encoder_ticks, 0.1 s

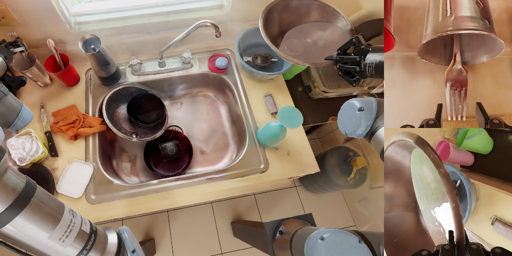R joints -104 -79 -131 -19 111 67, 473 -466 401, 68 20 -71, -68 -20 -70, 11. L joints -60 -126 -103 21 68 -168, 784 493 324, 90 8 -44, -8 100 2, 43. Camera 146 -5 895, 36 -7 -93, -18 -98 0
867,1152,554,1828,3309,2814,11,1365,619,871,2288,2818,138,43

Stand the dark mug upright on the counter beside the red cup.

867,1152,554,1828,3309,2814,0,1382,694,776,2295,2797,134,43
